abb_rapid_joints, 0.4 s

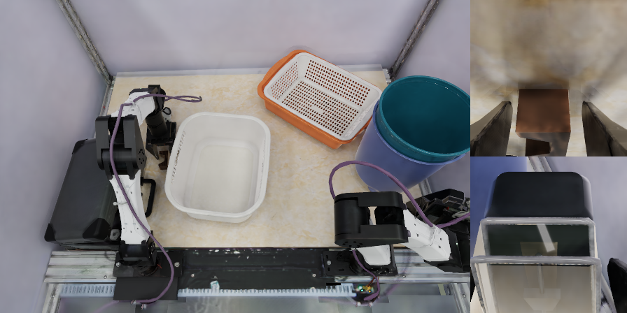R joints -98 59 20 -3 -76 -40, 132 -522 135, 93 -31 -19, -32 -95 -2, 87. L joints 0 129 98 -63 1 -5, 376 301 16, -8 -1 -100, 7 -100 0, 48. Camera -164 14 968, 48 3 -88, 0 -100 -4
T_ROB_R: MoveAbsJ [-97.8,58.9,19.7,-3.1,-75.6,-39.9], vmax, fine, tool0;
T_ROB_R: g_MoveTo 86.6;
T_ROB_L: MoveAbsJ [-0.3,128.8,98.3,-63.4,0.6,-4.6], vmax, fine, tool0;
T_ROB_L: g_MoveTo 48.1;

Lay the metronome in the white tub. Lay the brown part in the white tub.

T_ROB_R: MoveAbsJ [-96.9,59.2,19.4,-1.7,-73.1,-38.9], vmax, fine, tool0;
T_ROB_L: MoveAbsJ [-0.3,128.2,98.2,-63.8,0.4,-4.9], vmax, fine, tool0;
T_ROB_L: g_MoveTo 47.2;
